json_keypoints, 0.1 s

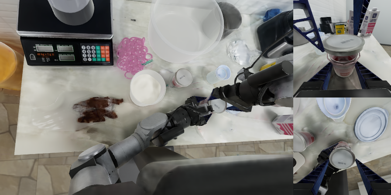R 223 -218 112, -1 0 -100, -43 -90 0, 89. L 225 -219 32, 34 -92 -17, -94 -34 0, 67. Camera 149 199 700, 17 -19 -97, -4 -98 18
{"right": {"points": [224.3, -218.3, 231.8, 247.1, -168.8, 111.8, 199.8, -266.7, 111.7]}, "left": {"points": [184.4, -108.4, 53.1, 184.2, -234.4, 32.4, 265.9, -204.4, 32.4]}}

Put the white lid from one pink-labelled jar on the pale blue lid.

{"right": {"points": [226.6, -229.1, 231.8, 240.6, -198.0, 111.9, 210.9, -259.2, 111.8]}, "left": {"points": [184.3, -108.6, 53.4, 171.5, -239.2, 32.7, 278.3, -200.0, 32.6]}}
